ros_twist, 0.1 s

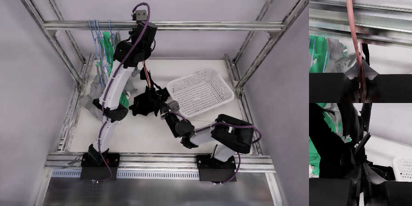R 256 -8 211, 86 47 21, 48 -88 1, 4. L 444 89 426, 93 17 -33, 17 -98 -2, 4. Camera -178 4 957, 50 2 -87, 2 -100 -1

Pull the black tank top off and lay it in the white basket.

right_twist: {linear: {x: 0.014, y: 0.044, z: 0.024}, angular: {x: 0.02, y: -0.05, z: -0.13}}
right_gripper: {position: 0.000}
left_twist: {linear: {x: 0.000, y: 0.000, z: 0.000}, angular: {x: 0.02, y: 0.01, z: 0.01}}
left_gripper: {position: 0.000}
